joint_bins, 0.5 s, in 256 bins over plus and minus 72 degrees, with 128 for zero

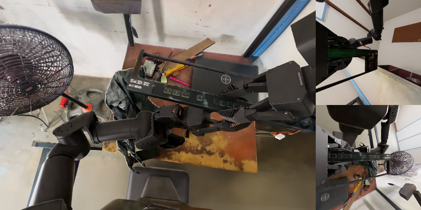R joints 33 -119 -76 -117 -90 64 57, 332 -112 388, -4 61 -79, 98 -11 -13, 37. L joints -52 27 -78 -111 -109 31 20, 324 -169 379, 0 -76 65, 99 -11 -13, 36. Camera 212 34 717, 31 3 -95, 10 -100 0

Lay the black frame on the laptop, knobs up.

127 128 127 127 131 127 129 0 129 127 130 130 124 128 129 172
